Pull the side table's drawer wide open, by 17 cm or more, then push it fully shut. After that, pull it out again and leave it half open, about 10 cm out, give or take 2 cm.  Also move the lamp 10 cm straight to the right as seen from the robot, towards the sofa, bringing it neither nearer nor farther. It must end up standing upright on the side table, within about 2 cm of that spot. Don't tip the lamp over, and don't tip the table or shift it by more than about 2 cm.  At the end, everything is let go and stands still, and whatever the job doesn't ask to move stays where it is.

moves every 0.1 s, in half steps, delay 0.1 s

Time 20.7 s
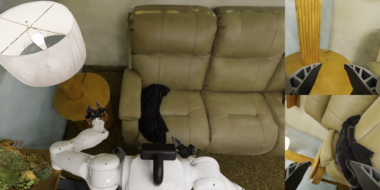C559 R555818350452514586546588511085e609743257 L406786411464512593592489537045e402722302

L497398567536514513500
L497398565536514513500e511514508
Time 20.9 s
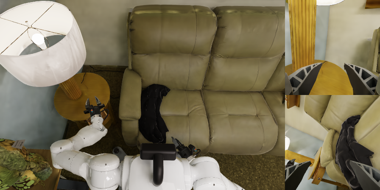C559 R555818350452514586546588511085e609743257 L406776418469498595595489530045e403722303

L497400563534512513500e516520512
L496406559534510511500
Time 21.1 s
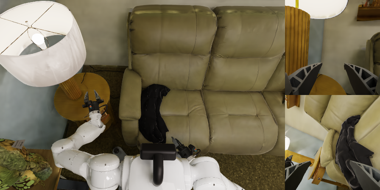C559 R555818350452514586546588511085e609743257 L406765424475485595597491524045e404723305

L497406561534512513500
L499398565536512513500
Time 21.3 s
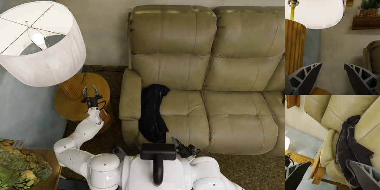C559 R555818350452514586546588511085e609743257 L406756430480473594598493518045e407725308

L497396565536512513500
L499396565536512513500e563530556
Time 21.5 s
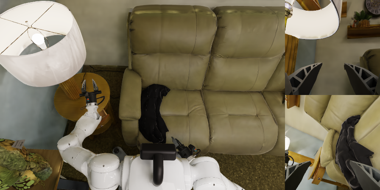C559 R555818350452514586546588511085e609743257 L406747437487460591599496512045e411727312

L497396563538512513500e592542566
L495442535523504503500
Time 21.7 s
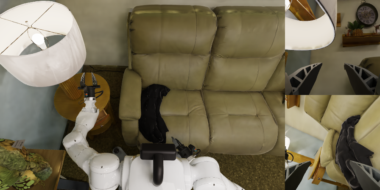C559 R555818350452514586546588511085e609743257 L406736443496448585600502506045e418730318

L494484513507498495500
L502494502
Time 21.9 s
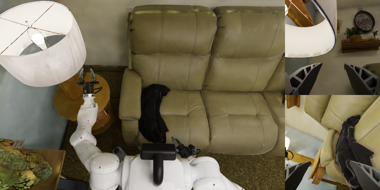C559 R555818350452514586546588511085e609743257 L406735445494446584600500507045e422732321

L498492500
L498492500
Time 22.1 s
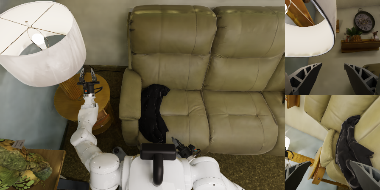C559 R555818350452514586546588511085e609743257 L406734445494446584600500507045e422732321

L496492501
L498494500
L498496500
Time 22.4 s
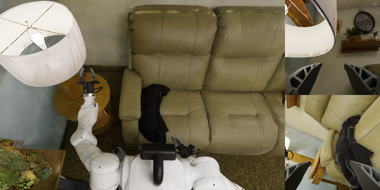C559 R555818350452514586546588511085e609743257 L406734445494446584600500507045e422732321

hold
hold
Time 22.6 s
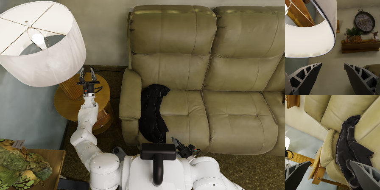C559 R555818350452514586546588511085e609743257 L406734445494446584600500507045e422731321

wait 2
L500480514
L500460528500498500500
L501446536502496500500
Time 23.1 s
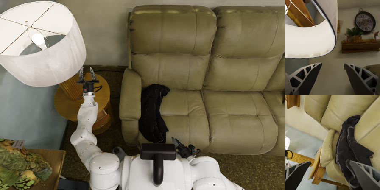C559 R555818350452514586546588511085e609743257 L405730447493446584600499508045e422730322

L505446538
L508450539500498502500
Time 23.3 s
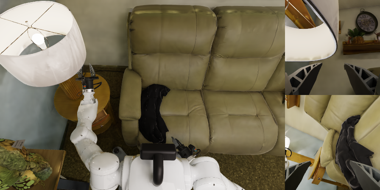C559 R555818350452514586546588511085e609743257 L405725451492445583600499509045e423728325

L508450539
L506452529500500500495
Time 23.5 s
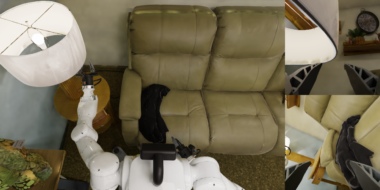C559 R555818350452514586546588511085e609743257 L405720455492446583599500510045e424726327

L507456521500500500494e503496506
L506466511500500500486e500502498
